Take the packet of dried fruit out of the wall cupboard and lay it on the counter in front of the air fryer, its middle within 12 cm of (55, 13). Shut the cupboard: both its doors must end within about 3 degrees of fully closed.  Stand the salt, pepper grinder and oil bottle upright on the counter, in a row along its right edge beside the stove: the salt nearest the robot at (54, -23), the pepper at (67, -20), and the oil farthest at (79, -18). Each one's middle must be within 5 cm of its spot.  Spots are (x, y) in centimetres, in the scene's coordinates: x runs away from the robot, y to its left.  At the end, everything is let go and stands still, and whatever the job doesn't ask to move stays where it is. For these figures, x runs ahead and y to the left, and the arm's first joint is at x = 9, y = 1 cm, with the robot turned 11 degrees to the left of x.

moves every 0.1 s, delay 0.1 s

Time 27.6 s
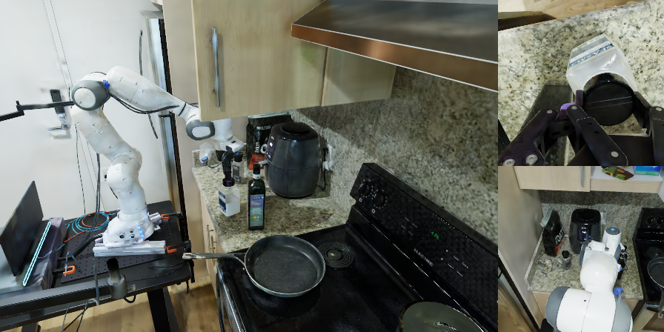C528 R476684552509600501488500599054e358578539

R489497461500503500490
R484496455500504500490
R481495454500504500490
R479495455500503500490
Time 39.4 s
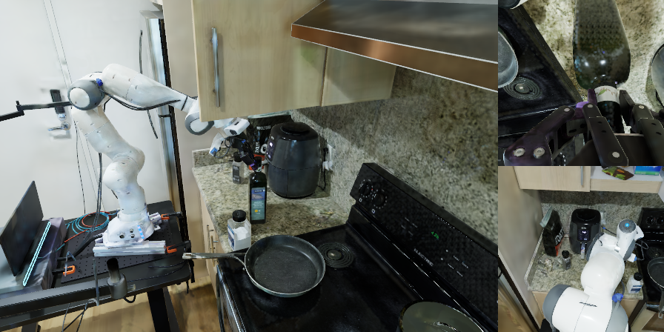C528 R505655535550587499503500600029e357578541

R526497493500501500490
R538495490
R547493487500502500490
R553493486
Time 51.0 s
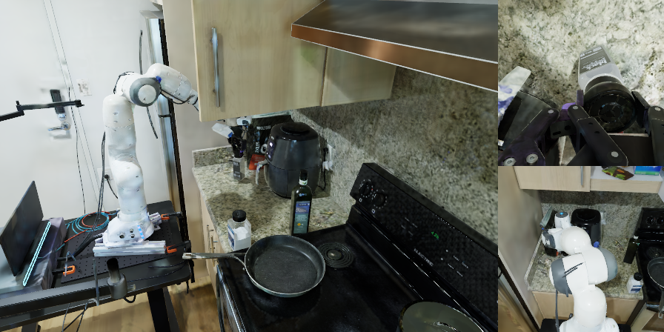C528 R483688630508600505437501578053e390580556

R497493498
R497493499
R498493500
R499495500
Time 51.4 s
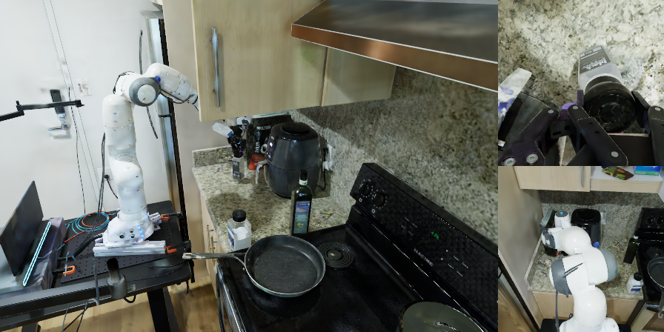C528 R483687629507600505437501578053e390580555

R499498501
hold
R500502501
R500502501
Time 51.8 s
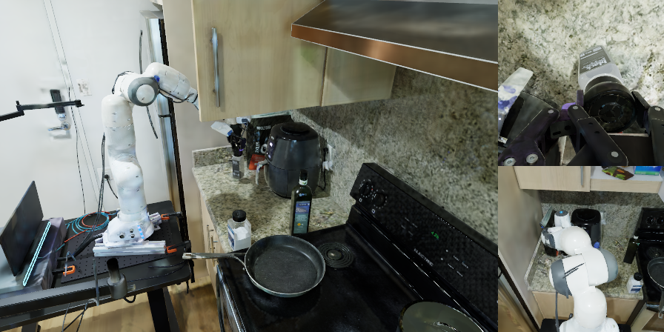C528 R482686629507600505437501578053e389580555

R500502501
R500502501
R500502501
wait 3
R502501486500502500490
R503499472500505500490
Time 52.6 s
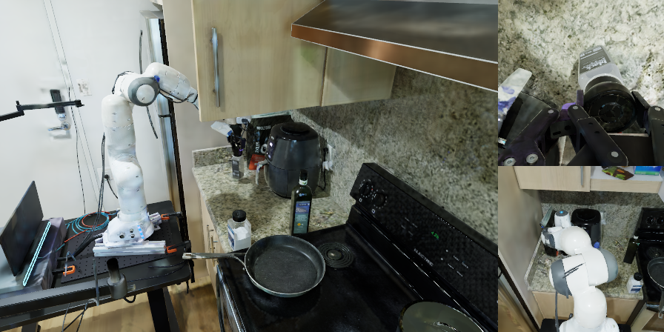C528 R482686629507600505438500578053e389580555

R503498458500508500490
R502495449500509500490
R500493446501509499490
R497491446501509499490
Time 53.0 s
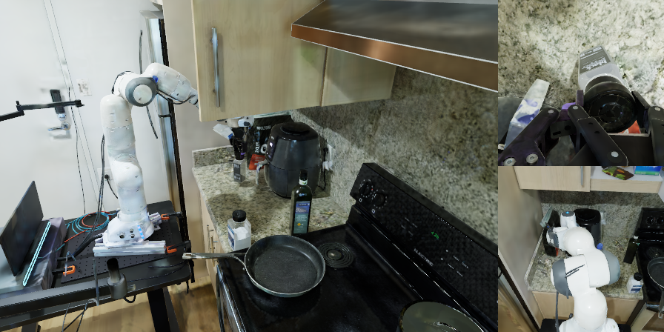C528 R485686619506600504444500583053e388579553

R497492447501509499490
R498493448500508498490
R500495448500508498490
R502496449500508498490
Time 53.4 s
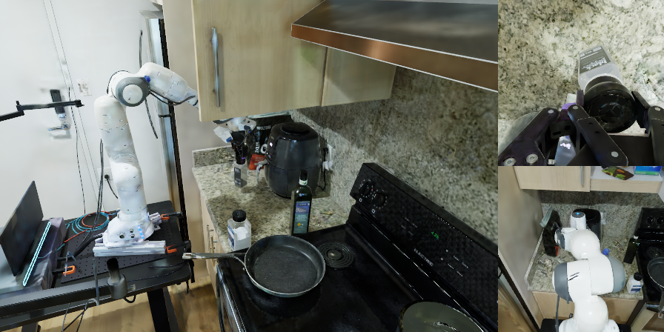C528 R487685605506600504453499588053e384578548

R505497449500508498490
R508498450500508498490
R511498451500508498490
R513499452500508498490
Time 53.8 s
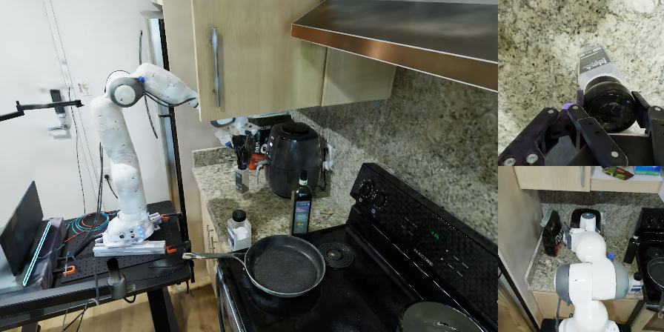C528 R490684590506600503462499593053e381577545

R514500452500508498490
R515500453500508498490
R515501453499508498490
R516501454499507498490
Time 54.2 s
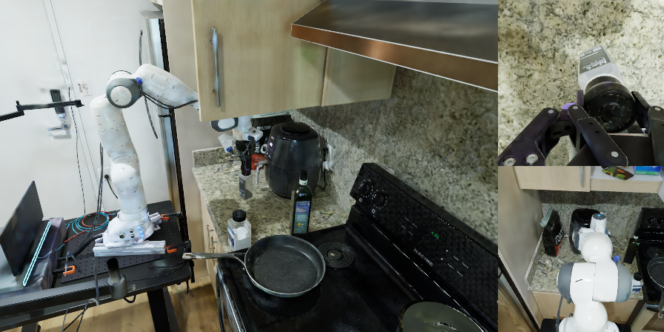C528 R495684577506600503472499596053e382577543

R518502454499507498490
R520503454499507498490
R523503454499508498490
R525503454498508498490
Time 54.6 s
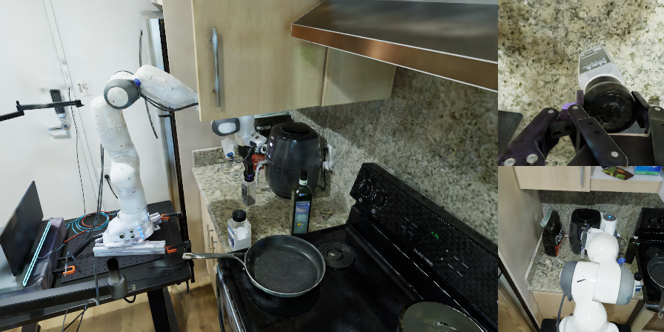C528 R498685563506600503482498598053e382577542

R527502455498508498490
R528502455498507498490
R528502454498507498490
R528502453498508498490
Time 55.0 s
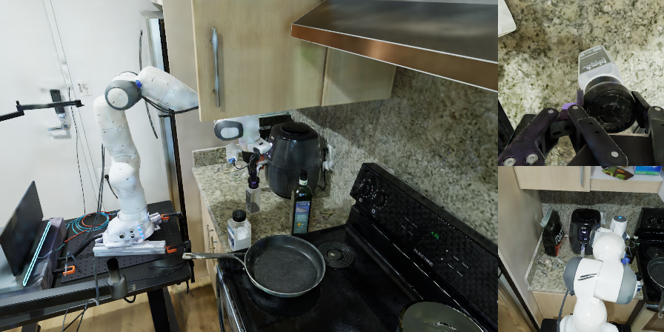C528 R503685550507600502492498600053e386578541

R528503453498508498490
R528503454498508498490
R528503454499508498490
R529503455499508498490
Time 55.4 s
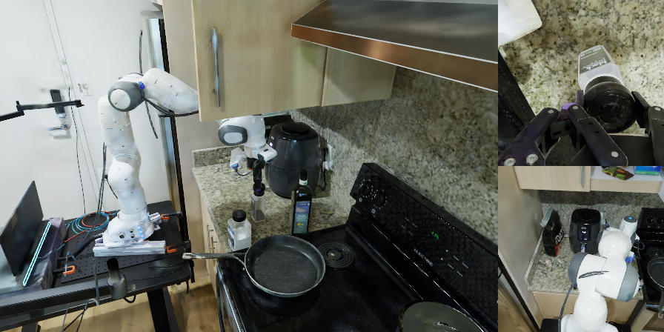C528 R509686536507600501502499600053e391579540

R529502455499508499490
R529502455499508499490
R528503455499508499490
R527504455500508500490
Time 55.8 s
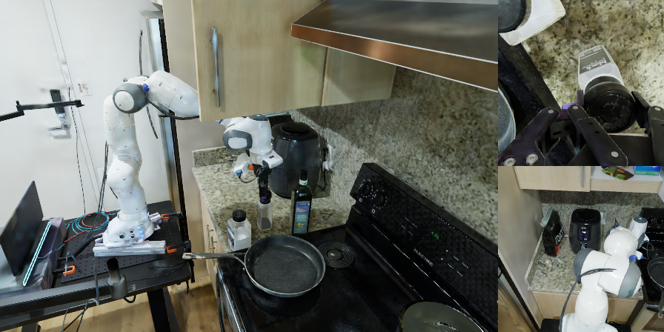C528 R515687523508600499512500599053e397581539

R521513466500506500490
R516522476500503500490
R511523488
R510519495
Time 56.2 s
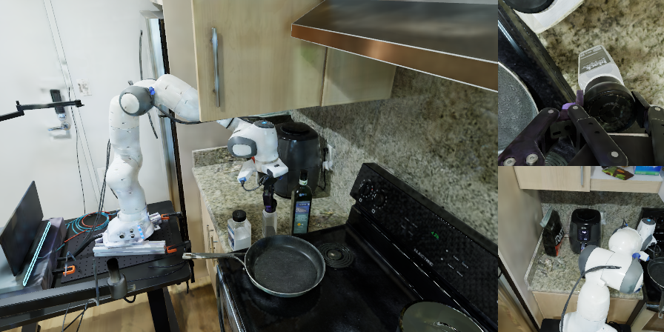C528 R519690513507600499519499598053e403583538

R510512497
R509507497
R507506497
R507506497
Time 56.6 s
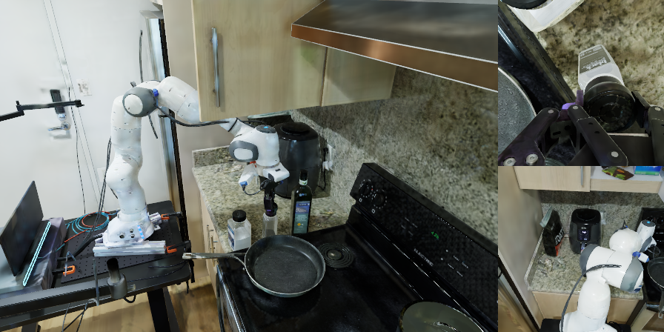C528 R519693513507600499519500598053e405584538

R507507497499499498522
R507507497499499498522
R507507497499499499522
R506506498499499499515
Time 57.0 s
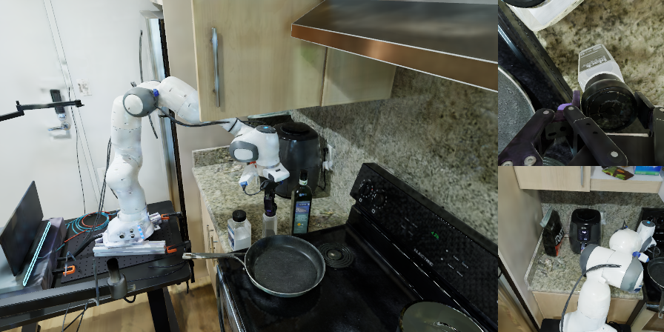C528 R520694513507600499519500598064e405584538

R505499498499499499519
R504491499500499499513
R503466499500499499510
R501444499
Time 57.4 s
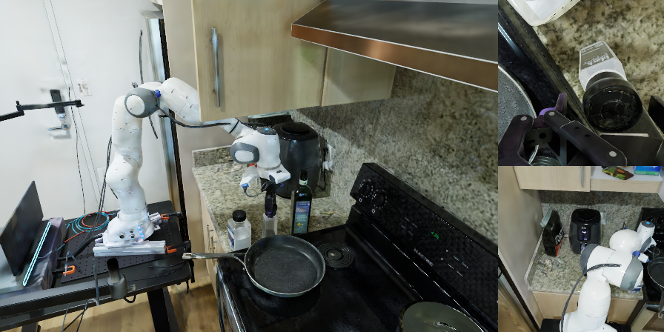C528 R521695512508600498519500598087e406585538

R497449500
R493461499
R490479498
R489492497
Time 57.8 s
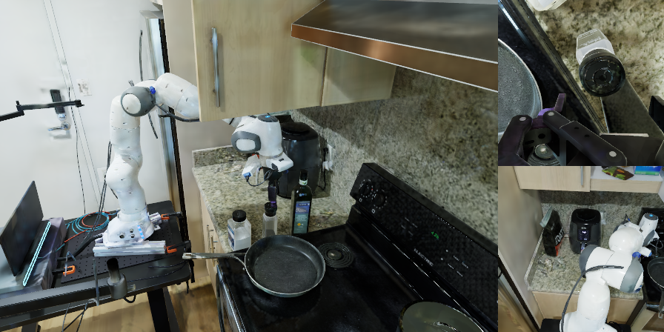C528 R524682513511599499518499598087e404584538

R489497497499500503500
R490497497499500503500
R491496497
R494495498
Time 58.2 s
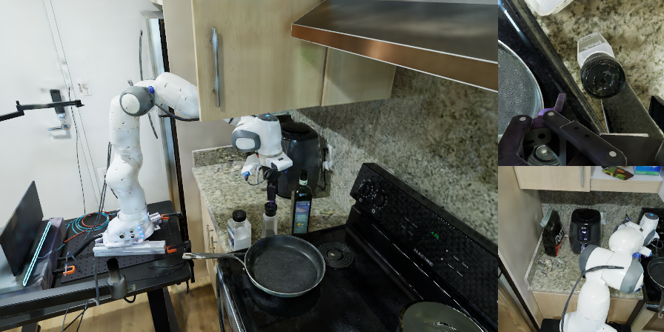C528 R522682513509600499518499598087e403583538

R496495499
R498497500
hold
hold
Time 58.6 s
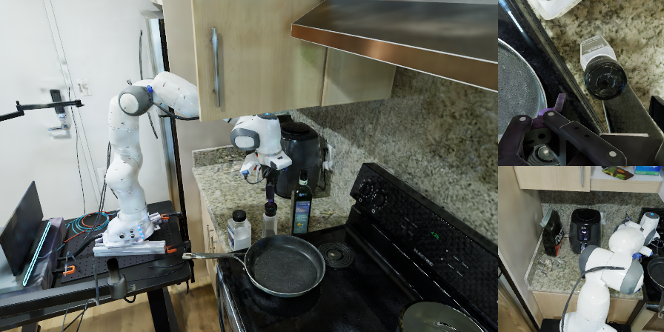C528 R521681512508600499518500598087e402583537

R500502501
R500502501
R500502501
R500502501
R500502501
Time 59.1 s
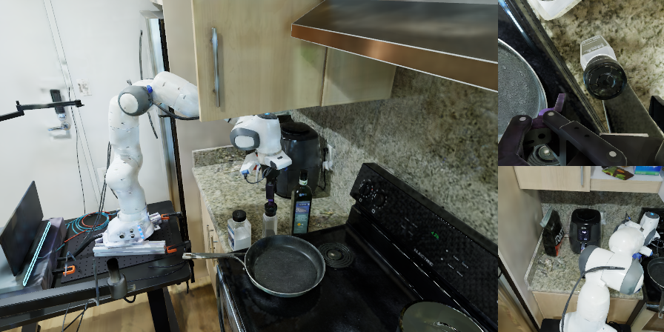C528 R521681512508600499518500598087e402583537

hold
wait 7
R495478507497494497500
R489455514495487494500
R482434522493482492500
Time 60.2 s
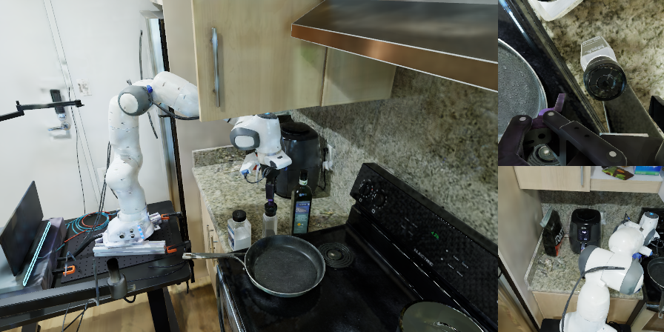C528 R521680512508600497516502599087e400582537

R475422527493479490500
R469419528493478491500
R466421527493477491500
R466424525493477492500
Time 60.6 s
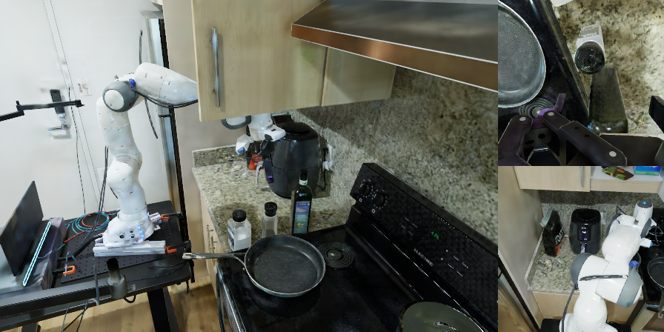C528 R518657520520598491499510600087e386578538

R467427525492476492500
R468429524492476493500
R470429525492476493500
R472429524491476493500
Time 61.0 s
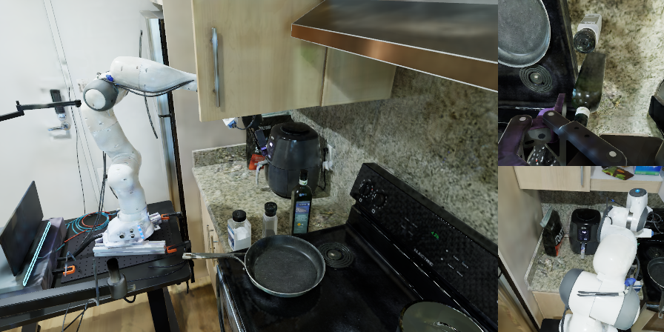C528 R511634527531594488479519596087e369577537

R475428524491476492500
R480427524490475492500
R484426525490474492500
R490428524489473492500
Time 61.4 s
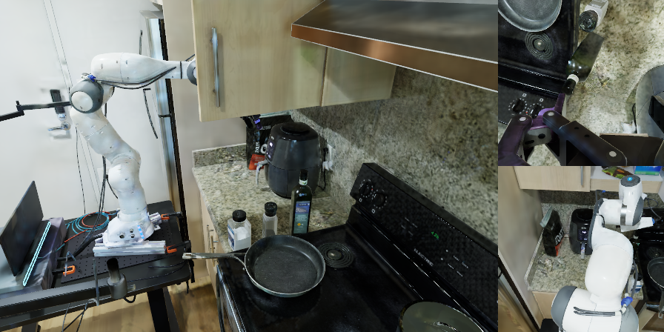C528 R504612535543589488461530587087e358578535

R496431524489473492500
R502436522489473492500
R507440522488473492500
R512444521488473492500
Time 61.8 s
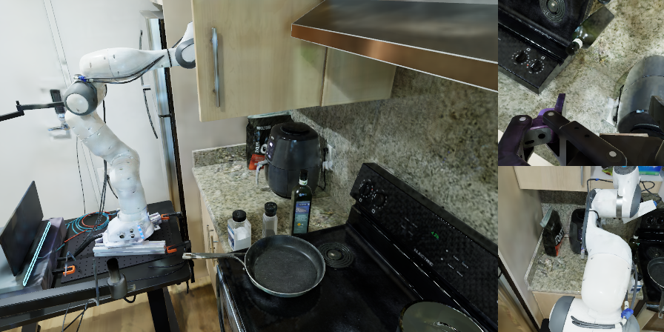C528 R502592543555583491445544571087e353579533

R516447521488473491500
R522449520489473491500
R529451520489473490500
R534454520490473490500
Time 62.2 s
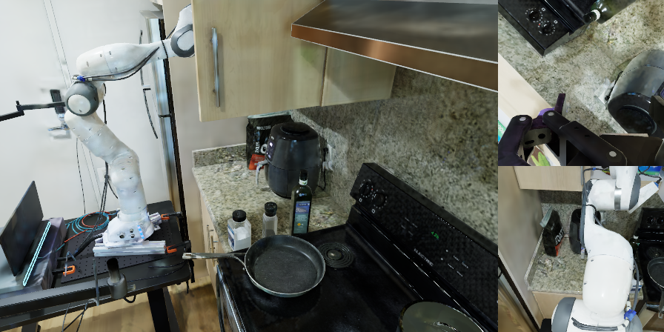C528 R504577549564577496435557550087e354579532

R537455522490473490500
R538455523490472490500
R538454524490472489500
R538453524490472489500
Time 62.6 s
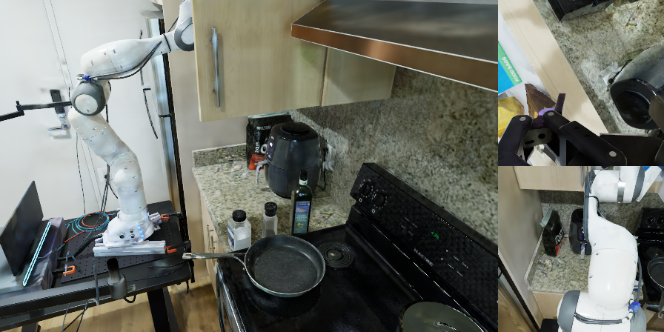C528 R511565554571570505431568527087e360578531

R537453524490472489500
R537452524490473489500
R537451525489473488500
R537451526489473488500
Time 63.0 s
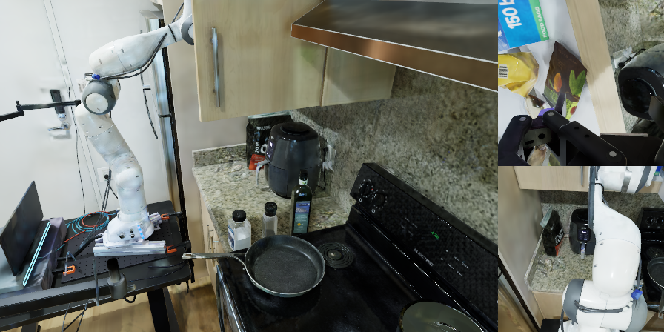C528 R519554560575564518435576503087e369577532

R537451526488473488500
R528464520491480491500
R520475515493488494500
R512485512495493497500
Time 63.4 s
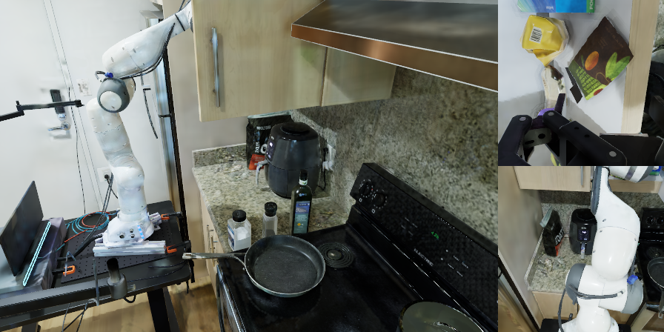C528 R527543564576558530444581484087e380577536

R507490510497495498500
R504492507498496499500
R503493506499496499500
R503495504499497499500
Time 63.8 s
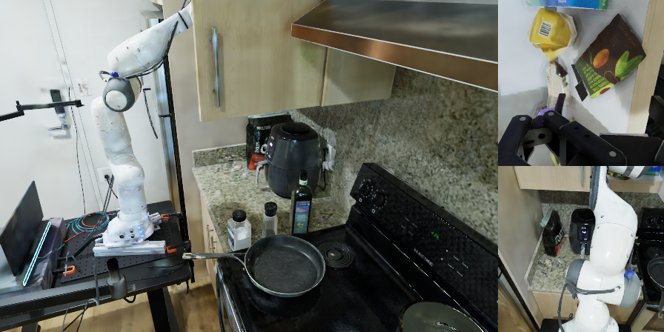C528 R528541566576558530446582480087e384578539

R502496503
R502499502
R501500501
hold
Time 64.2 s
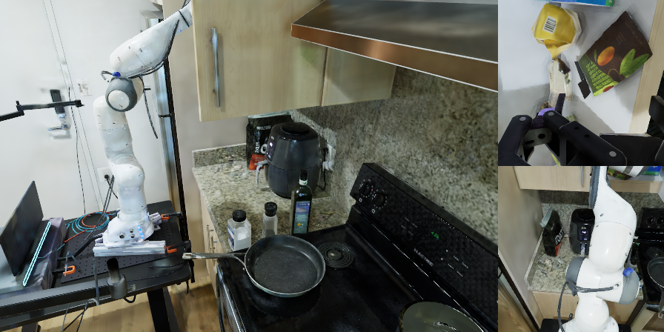C528 R529540567576557532447582478087e386578539

hold
R499500498
R498500499
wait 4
R507510498500500500460
R516520497500500500460
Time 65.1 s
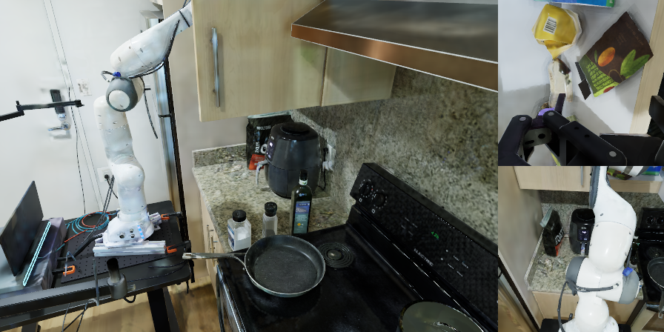C528 R529540567576557531447582478086e387578540

R525527498500500500460
R533531499500500499460
R538529502500501499460
R540526505500501498460
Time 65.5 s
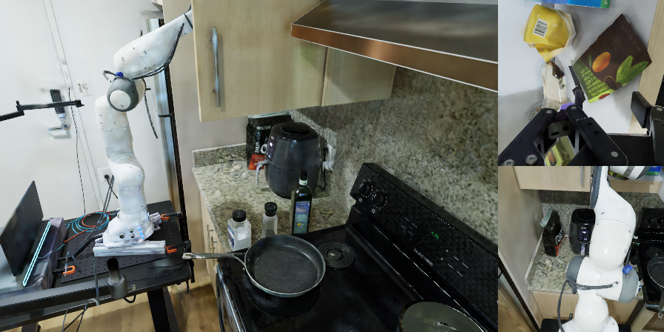C528 R534547567574559532446581477050e388578540

R540523506500501498460
R539521507500501498463
R531522503500501497473
R524522501500502497482
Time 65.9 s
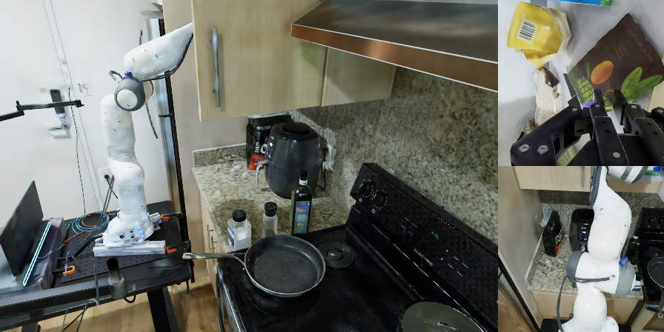C528 R543555570574559533445580477012e393580543

R515520498500502497492
R508520497
R503516498
R500513500
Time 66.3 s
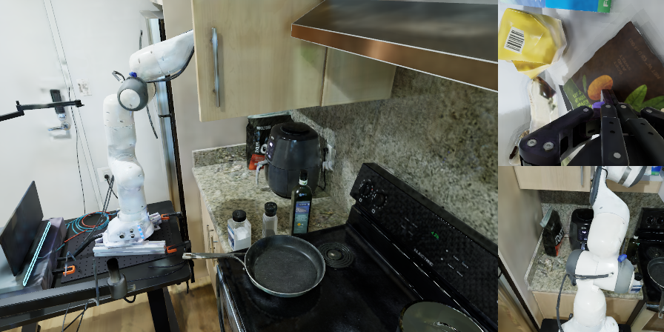C528 R549560570575559531446581478000e395580544

R497510501
R496509501
R492509499
R488508498
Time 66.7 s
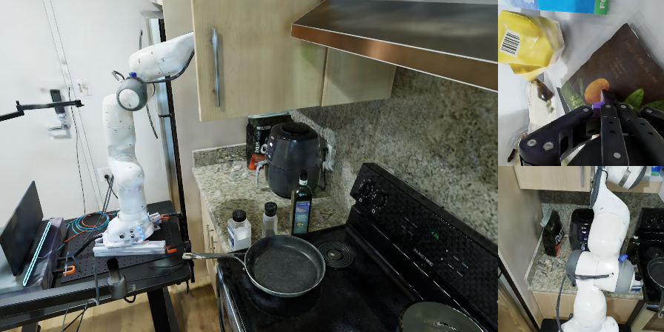C528 R549562570575558531446582478000e394580544

R486508497
R485508496
R485508497
R487508498
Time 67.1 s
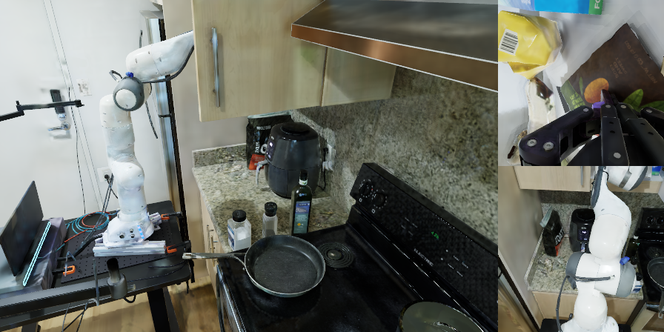C528 R547562569575558532447582479000e391579542

R489506499
R490504499
R493504500
R494505500
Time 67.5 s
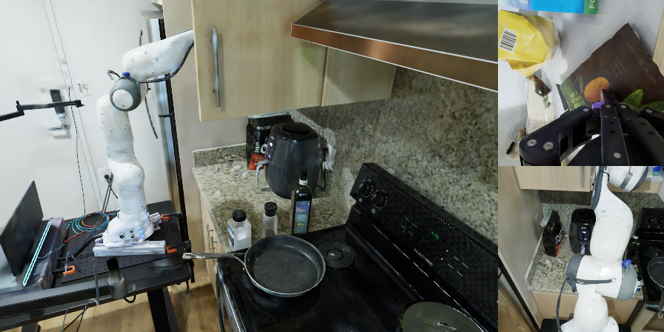C528 R545561568575558532447582478000e389579541

R496506500
R496506501
R496506501
R496505501
R497505501
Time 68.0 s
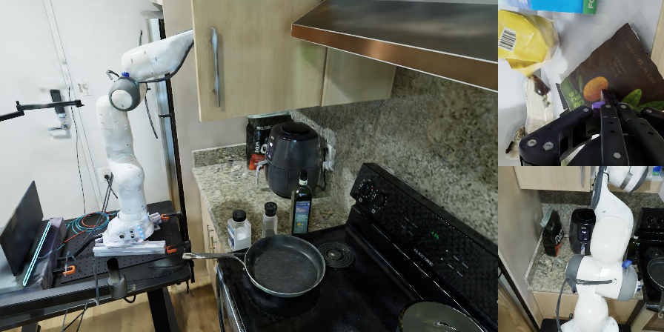C528 R544562568575558532447582478000e388578541

R497504500
R498503500
R499503500
R500503500
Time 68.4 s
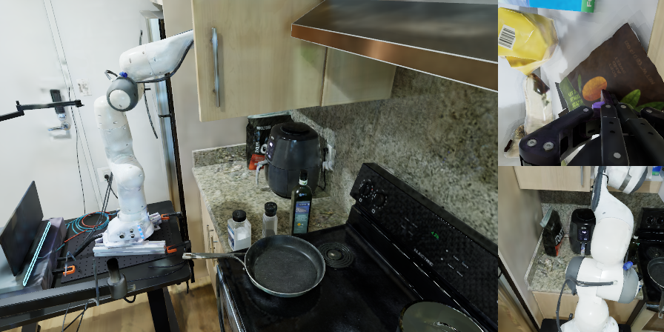C528 R543562568576557532448582478000e387578540

R501503500
R502503500
R502503500
R502503500
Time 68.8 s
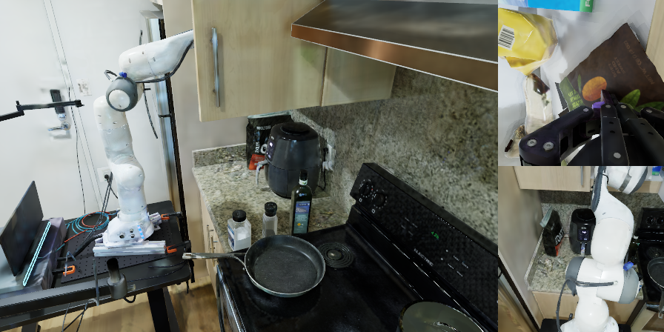C528 R543562568576557532448582478000e386578540

R502502500
R502502500
R502502500
R502502500
R501497500
R501492500
R501486500
R500481500
R501481499
R502482498
R493481494
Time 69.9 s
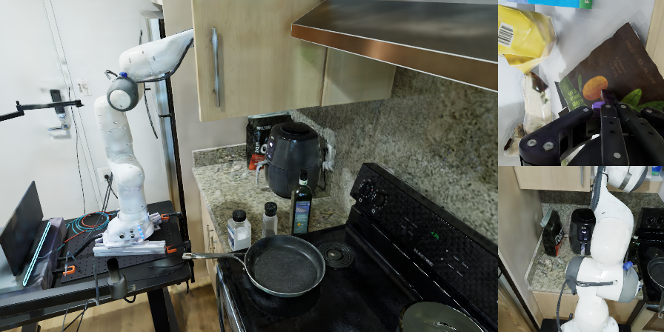C528 R542562569575558532446581478000e387578540

R483479490501500497500
R474479484503501491500
R466480480505501486500
R460483479508501481514
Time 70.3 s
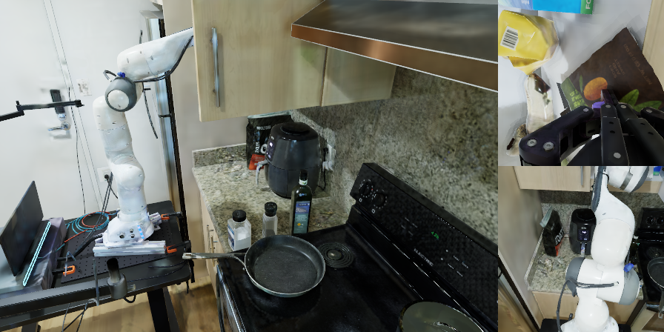C528 R541559566577556531448583479000e384578538

R455488480509500479506
R452492481509500478505
R453494482507499479500
R461494486505499483500
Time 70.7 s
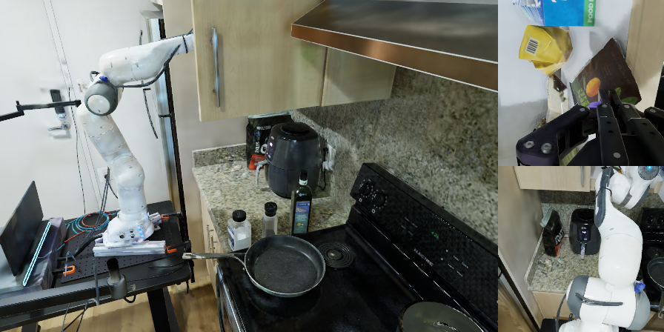C528 R533557560586539532463592488007e369577529

R472499492504499485519
R484501496504499486519
R492503498504499487516
R496500497503499490507
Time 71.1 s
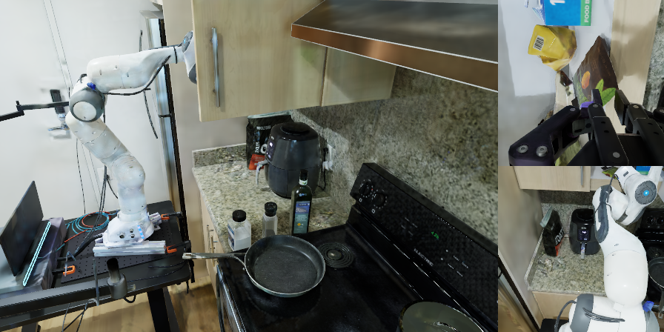C528 R526560559590527533475596491024e360579523

R497497495502500491519
R497493493502500492519
R497491493503500491516
R497492493503500491507
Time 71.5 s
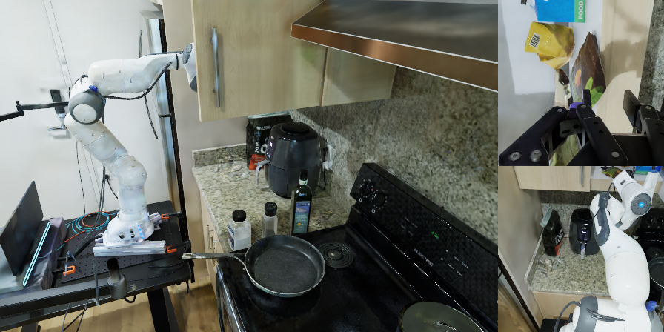C528 R526565560592522534479598493043e360580520

R498493493503500491500
R498492492502500492500
R497489492502500493500
R497486491501500494500
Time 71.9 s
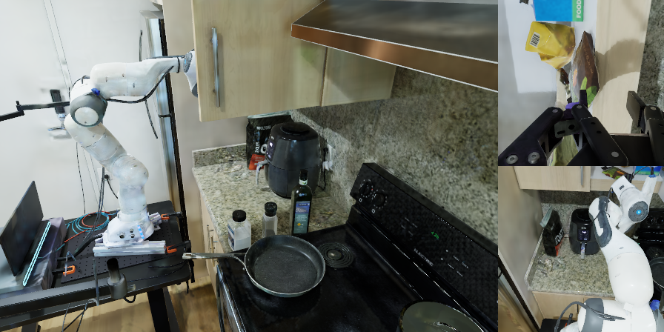C528 R527567561592517534484599495046e361580517

R496484490501500495500
R497483490501500495500
R497483490501500496500
R498486492501500496500
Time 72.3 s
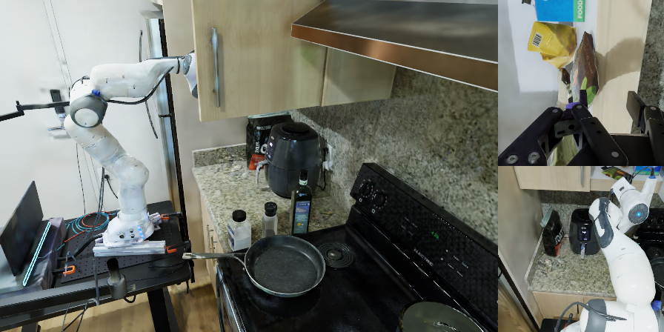C528 R526566560593515534486599495046e361581516

R499489495
R501493498
R502497500
R503498501
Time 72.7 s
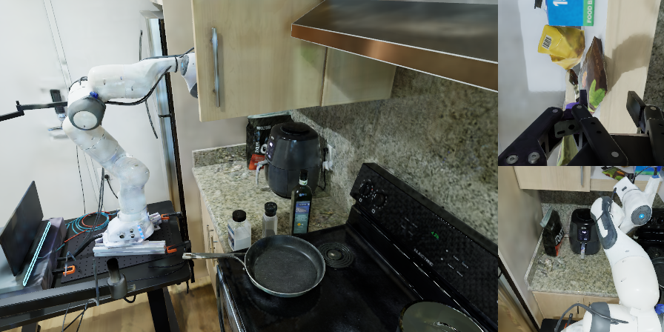C528 R525564558593512535489599496046e360581514

R503499501
R503499500
R503499500
R503500500
R503500500
